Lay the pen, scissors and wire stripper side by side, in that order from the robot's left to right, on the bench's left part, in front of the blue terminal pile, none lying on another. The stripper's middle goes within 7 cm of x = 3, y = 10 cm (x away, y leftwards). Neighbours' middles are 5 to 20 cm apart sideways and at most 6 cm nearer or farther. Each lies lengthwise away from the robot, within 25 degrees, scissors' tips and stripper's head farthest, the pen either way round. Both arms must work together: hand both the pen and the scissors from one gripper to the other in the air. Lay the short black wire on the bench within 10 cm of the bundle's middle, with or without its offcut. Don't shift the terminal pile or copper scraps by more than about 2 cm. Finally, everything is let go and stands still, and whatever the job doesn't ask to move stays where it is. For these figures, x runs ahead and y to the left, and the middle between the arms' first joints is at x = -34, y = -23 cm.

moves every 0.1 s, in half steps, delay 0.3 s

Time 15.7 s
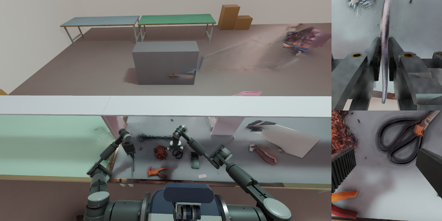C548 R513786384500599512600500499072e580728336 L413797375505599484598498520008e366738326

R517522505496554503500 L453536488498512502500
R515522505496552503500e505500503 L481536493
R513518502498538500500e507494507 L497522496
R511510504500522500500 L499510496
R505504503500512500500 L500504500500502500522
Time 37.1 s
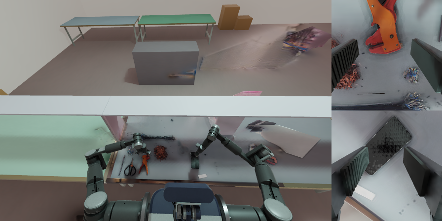C548 R562778373490599510575501566045e641724338 L443789374500600499400500508067e369713344

hold
hold
hold
hold
hold
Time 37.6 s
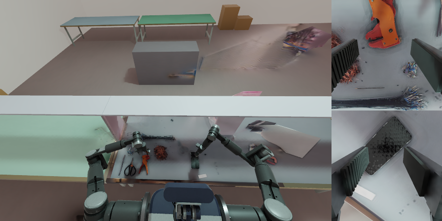C548 R562778373490599510575501566045e641724338 L443787376500600500400500507067e370714343

hold
hold
hold
hold
hold
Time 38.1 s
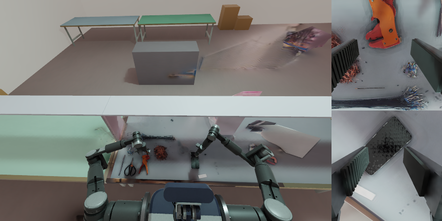C548 R562778373490599510575501566045e641724338 L443787376501600500400500507067e370714343

hold
hold
hold
hold
hold
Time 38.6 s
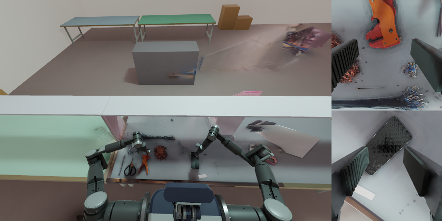C548 R562778373490599510575501566045e641724338 L443787376501600500400501507067e370714343

done
